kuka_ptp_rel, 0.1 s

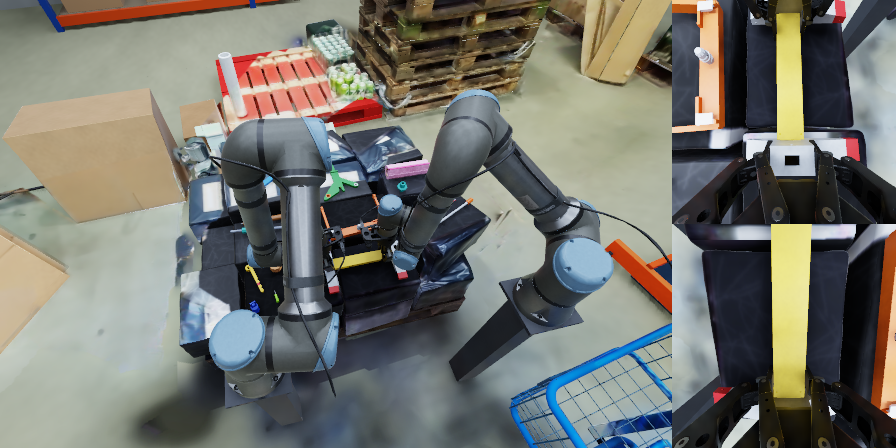R joints -35 -144 -119 -8 90 -36, 389 -80 15, 0 0 -100, 100 1 0, 45. L joints -100 -143 -131 7 76 79, 389 132 36, 0 -26 -96, -100 -1 0, 57. Camera -264 245 1146, 59 -12 -79, -22 -98 -1

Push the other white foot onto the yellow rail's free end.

R: PTP_REL {A1 0.00, A2 -0.43, A3 0.16, A4 0.27, A5 -0.01, A6 -0.02}
R: GRIP(5.2)
L: PTP_REL {A1 -0.02, A2 -0.21, A3 0.00, A4 0.22, A5 0.01, A6 -0.01}
L: GRIP(17.5)
